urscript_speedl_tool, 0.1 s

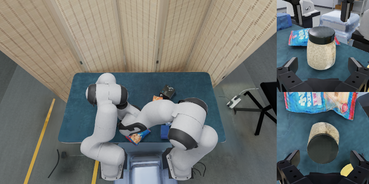R -130 1121 366, -4 100 0, -63 -2 -78, 85. L -179 1168 430, 57 35 -75, -79 -2 -61, 85. Camera 1242, -2 87 49, 100 2 0

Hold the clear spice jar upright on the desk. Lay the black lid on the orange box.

speedl(in_tool([-0.002, 0.004, -0.002, -0.01, -0.04, -0.01]), a=5) # right
rq_move(1) # right
speedl(in_tool([0.004, 0.002, -0.004, 0.00, 0.00, 0.00]), a=5) # left
rq_move(0) # left
